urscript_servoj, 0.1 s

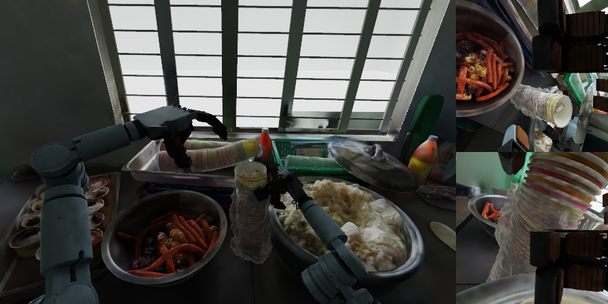R joints 128 -113 64 69 -49 -26 -82, 557 -76 244, -11 88 -45, -97 1 26, 125, tips -78 -49 122, -116 -189 104, -92 -203 99, -14 -81 62, 5 -92 53. L joints -137 -116 -117 89 -47 -76 -120, 529 75 376, 4 -23 -97, 87 -48 14, 115, tips -79 57 118, -104 184 107, -80 199 102, -12 82 61, 8 92 53. Torso joints 82. Base. Camera 50 -1 617, 90 0 -44, 0 -100 0
servoj([2.2269, -1.9683, 1.1142, 1.2053, -0.8576, -0.4578, -1.4292]) # right
rq_move(35) # right
set_thumb([-0.078, -0.049, 0.122]) # right
set_index([-0.116, -0.189, 0.104]) # right
set_middle([-0.092, -0.203, 0.099]) # right
set_ring([-0.014, -0.081, 0.062]) # right
set_little([0.005, -0.092, 0.053]) # right
servoj([-2.3904, -2.0192, -2.0393, 1.5507, -0.8165, -1.3198, -2.0910]) # left
rq_move(55) # left
set_thumb([-0.079, 0.057, 0.118]) # left
set_index([-0.104, 0.184, 0.107]) # left
set_middle([-0.080, 0.199, 0.102]) # left
set_ring([-0.012, 0.082, 0.061]) # left
set_little([0.008, 0.092, 0.053]) # left
set_torso([0.082])
set_base([0.000, 0.000, 0.0000])

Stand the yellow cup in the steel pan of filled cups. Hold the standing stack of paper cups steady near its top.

rq_move(31) # right
set_index([-0.115, -0.189, 0.105]) # right
set_middle([-0.091, -0.203, 0.100]) # right
servoj([-2.4611, -2.0147, -1.9367, 1.3830, -0.7655, -1.1834, -2.1296]) # left
rq_move(53) # left
set_middle([-0.080, 0.198, 0.102]) # left
set_base([0.000, 0.000, -0.0004])
